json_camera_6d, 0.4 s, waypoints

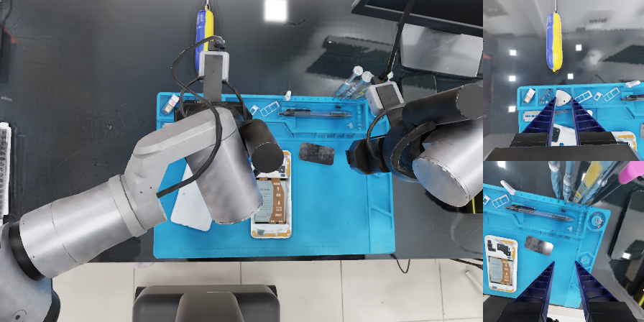R 218 -12 672, -14 -5 99, 97 -20 13, 41. L -52 -98 679, -9 -41 91, 99 2 11, 32. Camera 693, 11 -10 -99
{"right": {"position": [0.218, -0.012, 0.672], "rotation": [-0.195, -0.978, -0.075, 0.971, -0.203, 0.127], "gripper": 0.041}, "left": {"position": [-0.052, -0.098, 0.679], "rotation": [0.061, -0.914, -0.402, 0.994, 0.019, 0.107], "gripper": 0.032}}

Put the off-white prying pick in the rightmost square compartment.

{"right": {"position": [0.218, -0.012, 0.672], "rotation": [-0.195, -0.978, -0.076, 0.971, -0.203, 0.127], "gripper": 0.042}, "left": {"position": [-0.052, -0.099, 0.682], "rotation": [0.067, -0.914, -0.401, 0.994, 0.027, 0.105], "gripper": 0.030}}
